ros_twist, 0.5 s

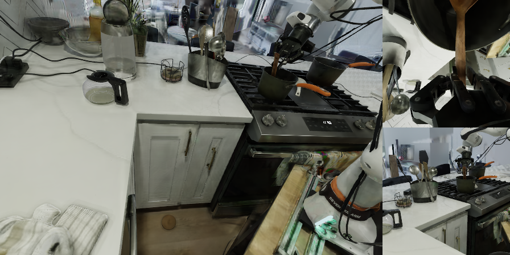R 443 -261 200, 9 61 -79, -99 15 0, 22. Camera 222 624 444, 44 -64 -63, -74 -66 16

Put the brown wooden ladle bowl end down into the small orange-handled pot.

twist: {linear: {x: 0.000, y: 0.000, z: 0.001}, angular: {x: 0.00, y: 0.00, z: 0.00}}
gripper: {position: 0.050}
